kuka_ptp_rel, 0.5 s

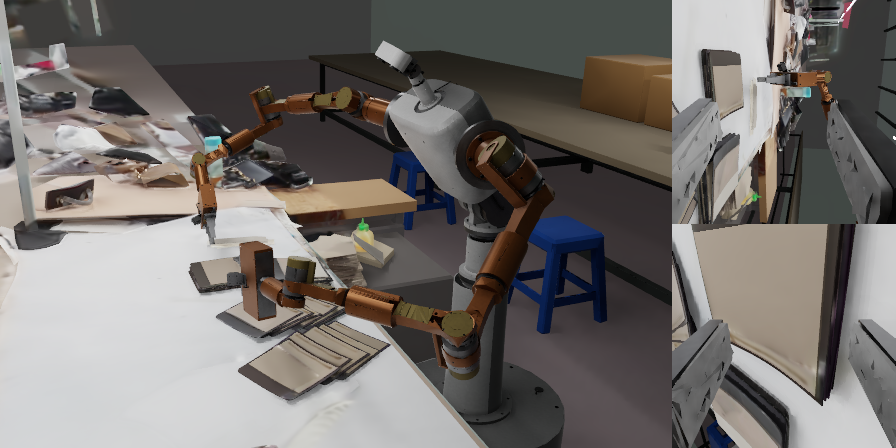R joints -30 15 49 -83 129 62 2, 729 -431 90, 2 70 -71, -3 -71 -70, 41. L joints 8 47 -39 -86 -135 32 -13, 766 139 224, 17 -98 -13, -1 -13 99, 36. Base. Head -8 57. Camera 1060 1573 862, -33 -88 -34, -94 35 0

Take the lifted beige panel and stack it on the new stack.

END
